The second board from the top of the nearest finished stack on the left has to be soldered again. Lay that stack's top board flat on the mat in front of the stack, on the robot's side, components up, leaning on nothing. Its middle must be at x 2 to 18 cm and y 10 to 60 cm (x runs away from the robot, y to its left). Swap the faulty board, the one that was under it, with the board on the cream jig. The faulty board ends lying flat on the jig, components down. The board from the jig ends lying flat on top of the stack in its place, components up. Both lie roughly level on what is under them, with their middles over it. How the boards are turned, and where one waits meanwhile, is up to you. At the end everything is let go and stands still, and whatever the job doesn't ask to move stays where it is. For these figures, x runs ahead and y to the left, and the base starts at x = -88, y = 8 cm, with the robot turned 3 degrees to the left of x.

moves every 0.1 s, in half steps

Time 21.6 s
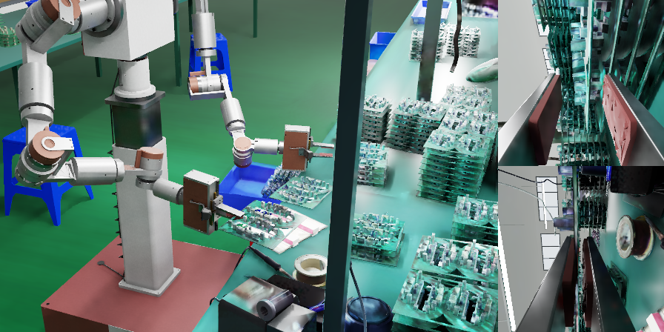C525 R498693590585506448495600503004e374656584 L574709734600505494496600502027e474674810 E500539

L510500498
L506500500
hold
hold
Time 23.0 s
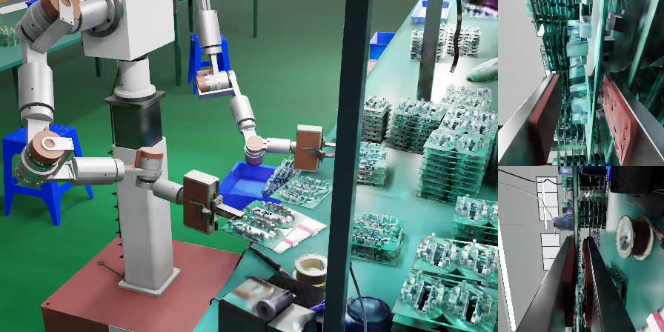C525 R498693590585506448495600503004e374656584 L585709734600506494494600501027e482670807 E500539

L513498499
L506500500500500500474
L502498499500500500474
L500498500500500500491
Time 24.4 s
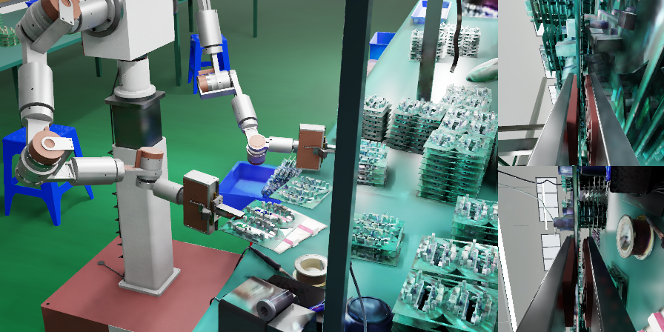C525 R498693590585505448496600504004e373657585 L586708734600506494494600502004e483670808 E500539

R500500500509500495497e472522526 L490468491508504499498
R500498500510500494497e463526532 L479456478516508498498
R496504501512502493497 L469450469523512498498
R498502501512502493497 L458452458535516495498
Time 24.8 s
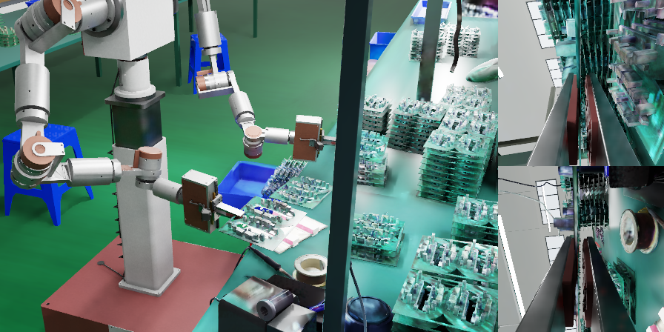C525 R498693591585505448501599512004e368660589 L581698729599506488497598519004e481672812 E500539

R500500500512500493497e480514521 L450458449545520493498
R500498500514500492497e475518525 L445470442552522491498
R498502501514502492497 L443478441559522486498
R500500500512502493497 L442482439562524483498e475510501
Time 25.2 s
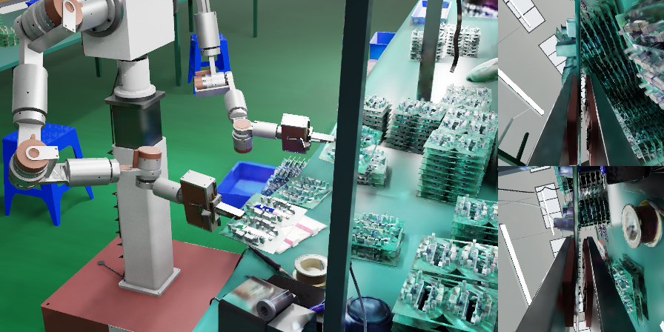C525 R498693591585505448507597521004e366662592 L570692716596505474511581558004e479673814 E500539

R500500500512500493497 L441486437563526480498e468512500
R500500500514500492497e486508514 L439490438564524477498
R500500500514500492497e486512518 L440488440563524475498
R498502501514500492497 L439488438560524472498
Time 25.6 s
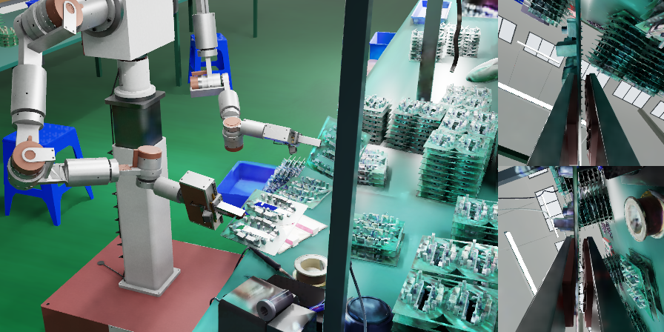C525 R498692591586505449513594531004e364664594 L557689703591506459535541584004e475674814 E500539

R498500501512502491497 L441488437561524468498e466508490
R500500500510502494497 L444494438560524466498e459510488
R501500502509500495497 L440502440558524467498
R500498500507500495497 L443512441556524463498
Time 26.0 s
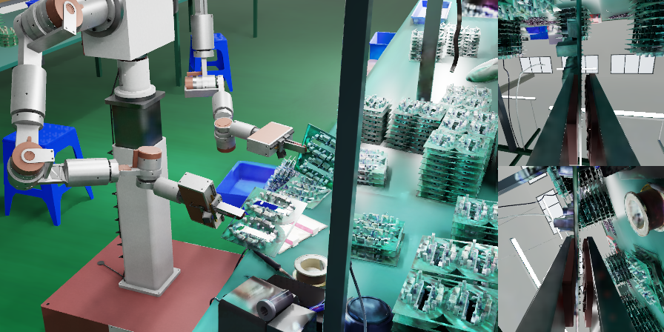C525 R498692591585505448517591537004e364664595 L546690691585506447553495584004e471675812 E500539

L443518441556524461498e480500482
L445522442554522458498e472502479
Re493506509 L443528443552522458498
Re494506511 L445528442551522454498
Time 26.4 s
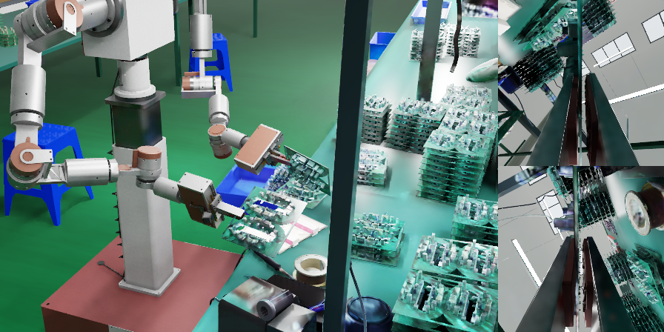C525 R498692591585505448518591538004e363665596 L533696677575506434556440557004e469675808 E500539

L445526440550524451498
L445524442547524450498e482494470
L448526443545522450498e472496468
L450536449541520452498
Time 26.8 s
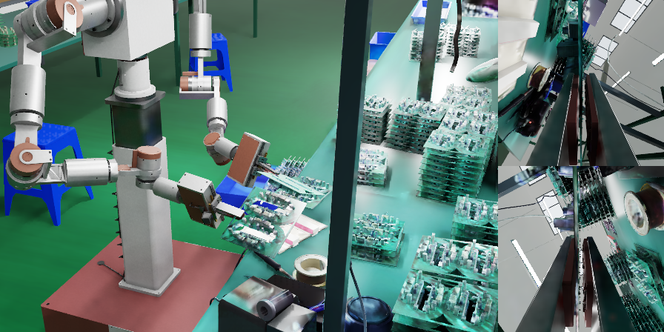C525 R498692591585505448518591539004e362665596 L521702665564506423534408521004e468673801 E500539

L453538452538520453498
L466538462529514459498
L472534468522512468498e489484459
L483524479515508477498e483492472
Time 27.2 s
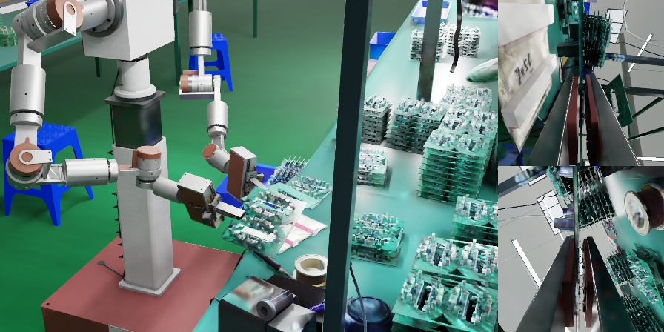C525 R498692591585505448518590539004e362665596 L514710657557506418508400499003e469670793 E500539

L489518487509504486498
L493506494504502494498
hold
hold
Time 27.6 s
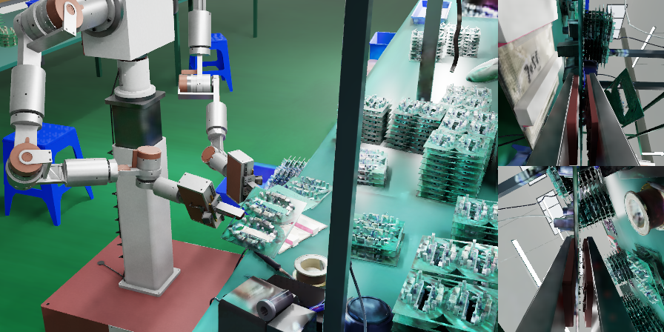C525 R498692591585505448518590539004e362665596 L513713656556507417504400495004e468669791 E500539

hold
hold
L502504495
L505506490
L508508477
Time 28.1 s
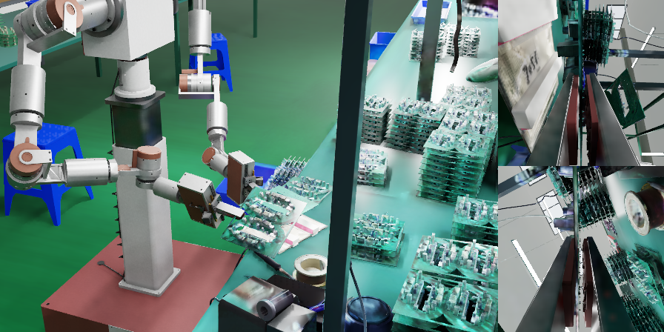C525 R498692591585505448518590539004e362666596 L513714655556506417505400496004e469668788 E500539

L512516470
L517514468502502499498
R500504500 L509514479499500498498
L507520478
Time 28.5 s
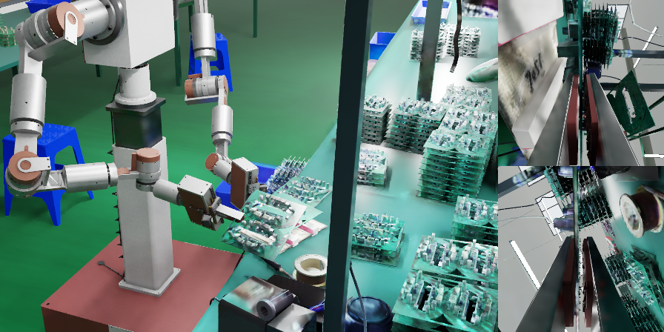C525 R498695591585506448517591539004e362671595 L516717650556507417504400495004e475668782 E500539

R500494500 L507528480
R500490500 L509530484501502502498
R500488500 L505520490497498499498
R501484502 L500514496
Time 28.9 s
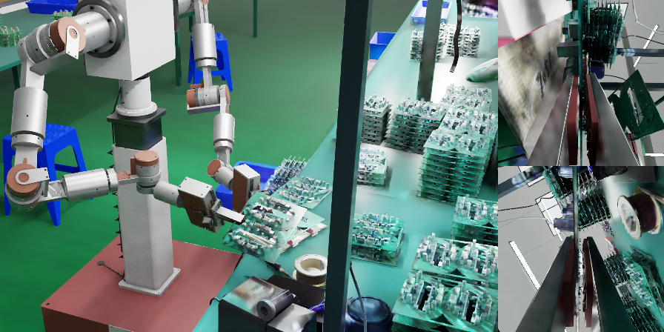C525 R498696591585506448518590539004e362678592 L518721647556506417504400495004e476676782 E500539

R499482503 L498518501
R499482503 L498514505
R500482500 L496508506
R500486500 L497506503
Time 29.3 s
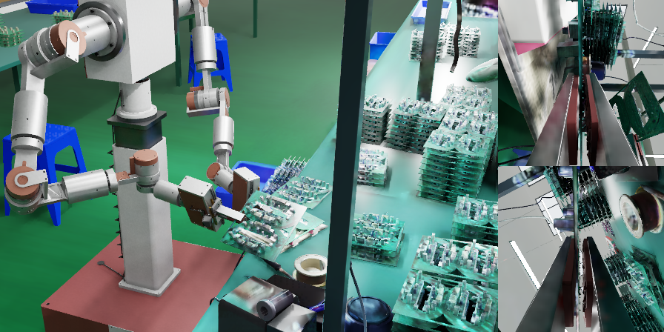C525 R498695591585506448517591539004e362679591 L518723648556506418504400496004e476678782 E500539

R500490500 L499504503
R500494500 L498502501500500500525e492508507
L500500500500500500525e491508505
L500500500500500500513e493508505
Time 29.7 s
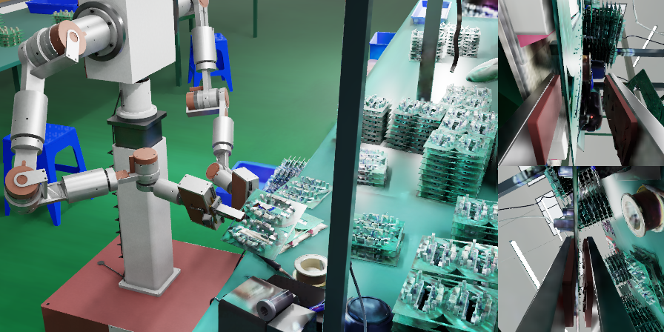C525 R498694591585506448517591539004e362679591 L517723648556505417503400496027e476679782 E500539

hold
hold
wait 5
L499500503
L496500506
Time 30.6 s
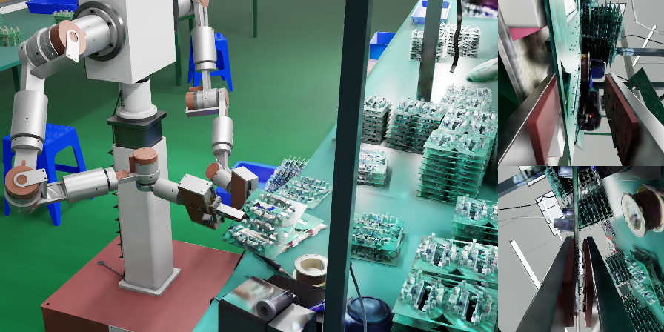C525 R498694591585506448517591539004e362679591 L516722648556505417503400496028e475680783 E500539

L490502513
Re515484477 L488502518e473532534
Re518482474 L484502525e462540545
L481504533
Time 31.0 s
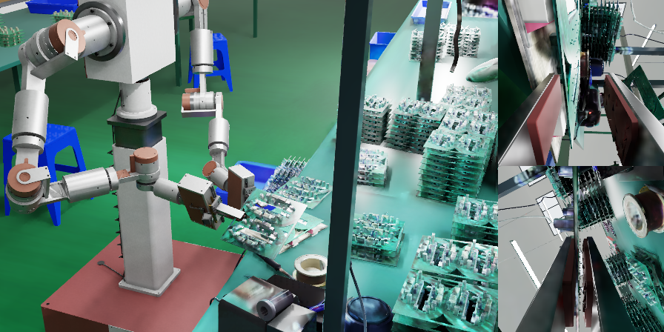C525 R498693590585505448518591538004e364678589 L513722651555505417503400496028e470685790 E500539

R507502512 L481502546499500503500
R511502524498500501497 L489498554498498505500
R527502547493498503497 L500494577497496508500e451546590
R538502565489498504497e565516518 L507488594495496510500e444546605
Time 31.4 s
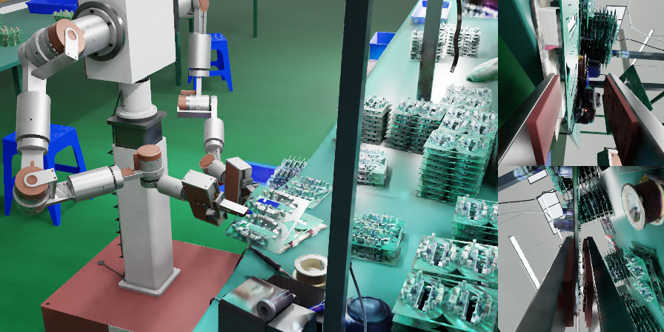C525 R501693597585505448516592535004e370680592 L511720664556505417507400498028e464693806 E500539

R550500583485500506497e591518524 L517488614494494511500
R556498594483500507497 L523482624491494514500
R561498600483498507497 L526480630491494514500
R564496595483496500497 L525480628493494514500e470492615
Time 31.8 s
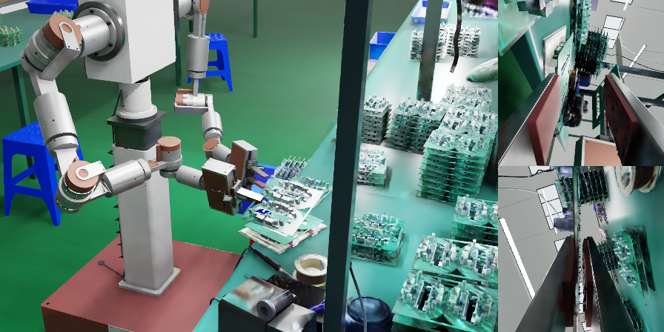C525 R513693616585502448512596524004e392680596 L516715689559505419517402506028e458698829 E500539

R537492554488498503497 L514490574497496508500e488464561
R532496559490498502497 L512484575494496507500
R523494538490500506497 L507484553495498504500
R531496559488500502497 L516484573496496506500
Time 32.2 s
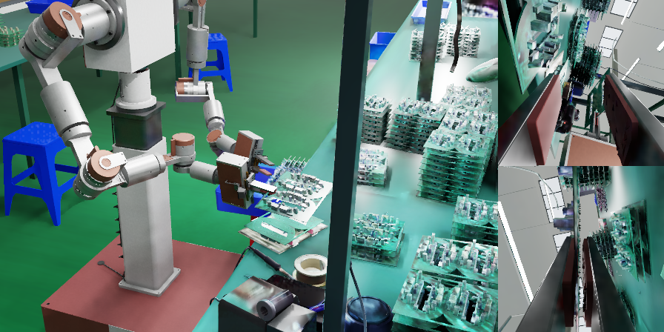C525 R520694628586501449509598517004e400677610 L519713705562505421522403511028e458689843 E500539

R523494538490502506497 L511482551498498505500e504444537
R534490560488498507497 L516482573496496506500e502440555
R549492577482500503497 L520472606491494510500
R534486560487498505497 L512484575496498506500
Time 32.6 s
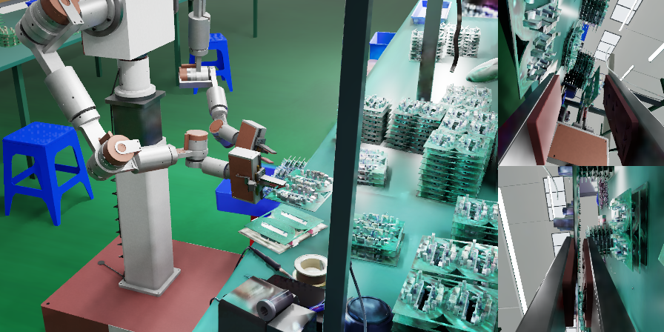C525 R527695641586500448505600508004e405672627 L523709721563506423528405516028e461677856 E500539

R528486549490498506497 L515482576496498506500
R536488555487500505497 L522472605491496510500e498446584
R534484553489498500497 L524474611493494509500e495448588
R526484533493500498497e528484534 L516480597495494509500e499462580
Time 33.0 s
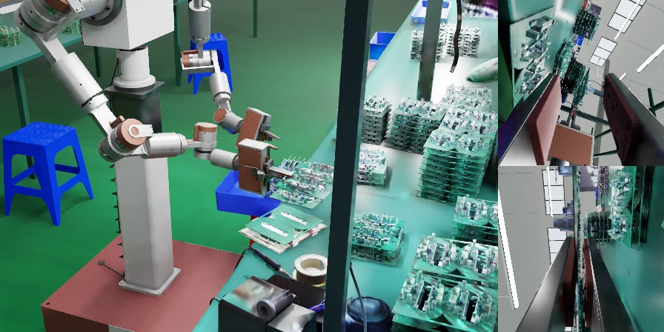C525 R533695652586501449501600502004e410666640 L526704740565505424533408522028e462665869 E500539

R514486509 L512486570494496507500
R506484500 L507490546
R504486494 L504494520
R503488492 L500498506
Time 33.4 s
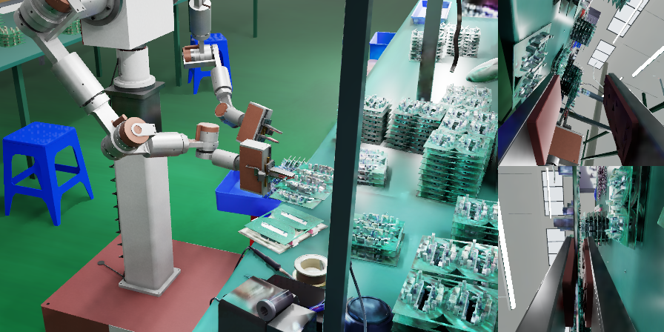C525 R534696653586501448500600502004e411665642 L528703749566505425534409524028e463662877 E500539

R503488492
R503486492
R503490497
R501496497
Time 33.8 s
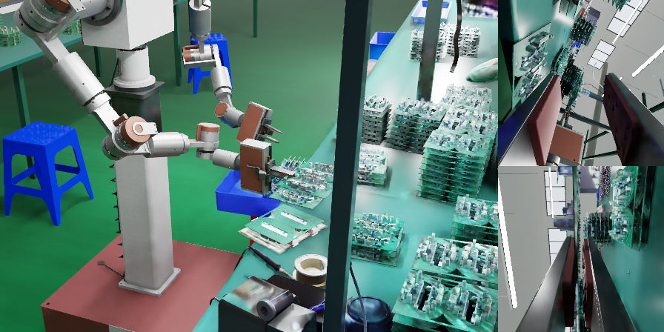C525 R534694653586499448501600501004e412665642 L528703749566505425534409524028e463662877 E500539

hold
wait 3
B499505505
B498509511
B497514515
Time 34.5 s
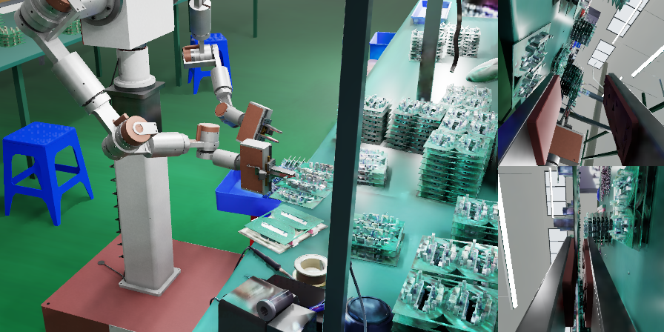C525 R534694653586499448501600500004e413665642 L528703749566505425534409524028e463662878 E500539

B496518518
B496519519
B495520520
B495520521
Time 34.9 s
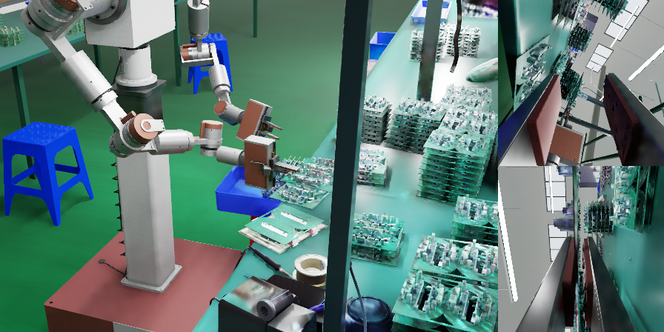C525 R538694662587499451501600500004e417665647 L528703758569505427534409525028e459662884 E500539

B495520521
B495520521
B495520521
B495520521
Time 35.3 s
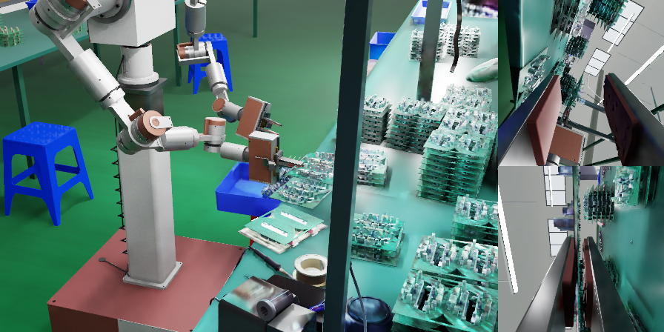C525 R541694670589499454501600500004e421665651 L529703766571505430533409526028e455662890 E500539

B495520520
B495520521
B495520521
B495519521
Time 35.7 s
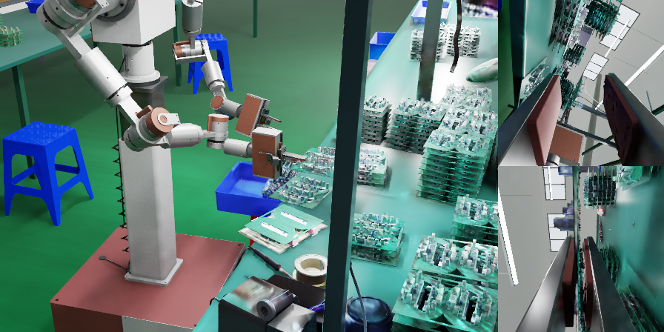C525 R545694680590499457501600500004e425665657 L528703775573505432532409527028e451662897 E500539

B495519521
B495519521
B495520521
B495520521
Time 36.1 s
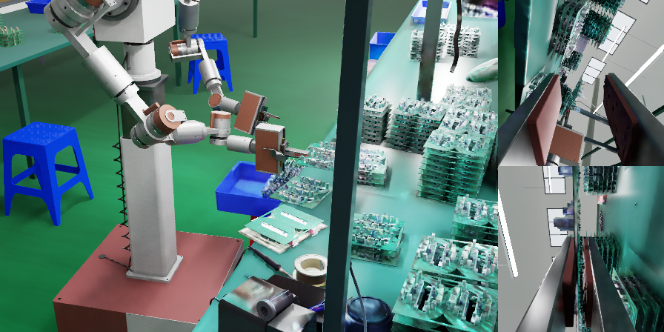C525 R548694691592499461501600500004e429665663 L528703786576505435531409529028e445662904 E500539

B495520520
B495520520
B495520520
B495520521
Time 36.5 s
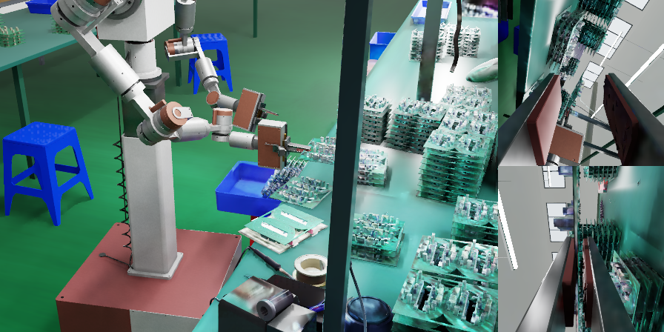C525 R550694701593499464501600501004e432665669 L527703795578505438530409530028e440662910 E500539

B495520521
B495520521
B495520521
B495520521
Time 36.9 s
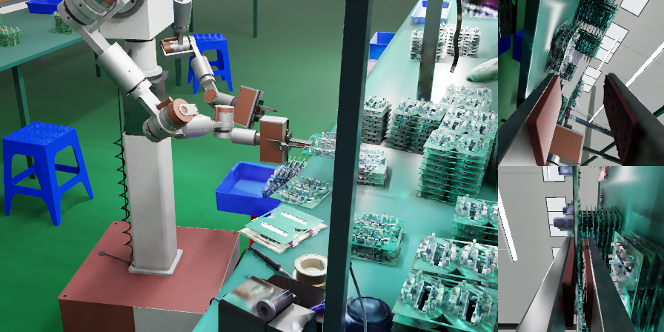C525 R552694711595499468501600501004e436665675 L525703804581505441528409531028e434662916 E500539

B495520521
B495520521
B495520521
B496515515
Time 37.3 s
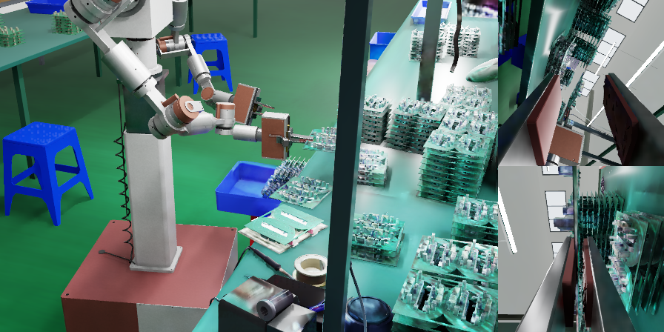C525 R554694722596499471501600501004e439665680 L524703813583505444527409532028e429662921 E500539

B497510510
B498506506
hold
hold
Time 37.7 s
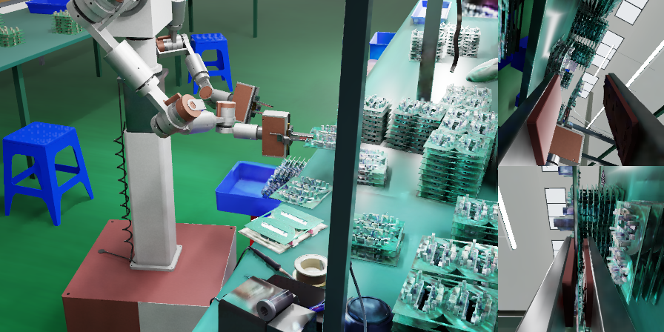C525 R555694725596499473501600501004e440665683 L523703816583505445527409532028e427662923 E500539

hold
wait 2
R510504503
R521508508
R542514516500498504497
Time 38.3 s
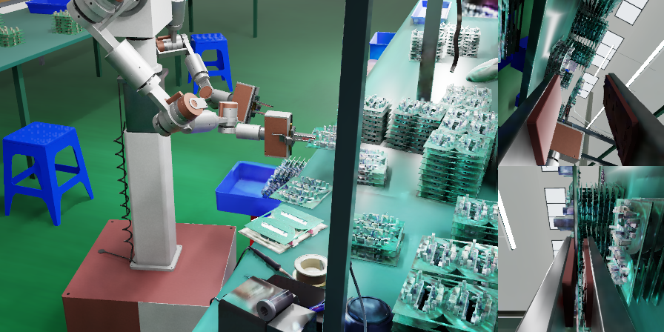C525 R558696726596500473500600501004e442664686 L523703817583505445527409532028e426662924 E500539

R561518522e508490561
R577522526501498506497e517480587
R584530532501498508497
R579530528
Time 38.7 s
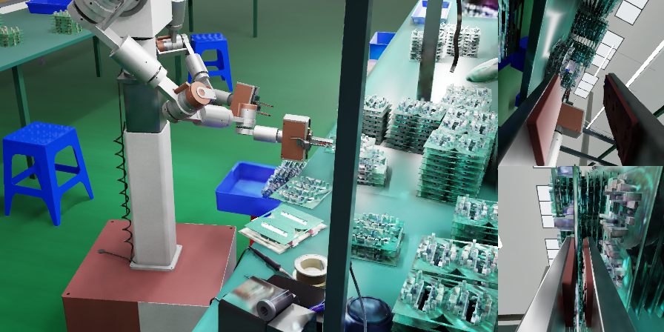C525 R574702730596504474496600502004e448658702 L523703817583505445527409532028e426662924 E500539

R575524524500498504497
R554522517
R540512518
R521528504 L500506500
